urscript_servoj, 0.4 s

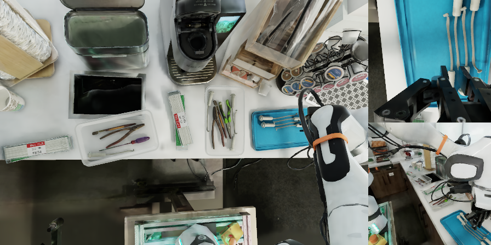R joints -20 19 -22 -108 8 127 46, 471 -407 100, -2 -2 -100, 100 -3 -2, 21. Camera 447 205 891, 6 -16 -98, -2 -99 16
servoj([-0.3460, 0.3398, -0.3896, -1.8905, 0.1429, 2.2154, 0.7969])
rq_move(194)

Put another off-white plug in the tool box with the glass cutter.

servoj([-0.4214, 0.4710, -0.3736, -1.7550, 0.2200, 2.1994, 0.6889])
rq_move(193)
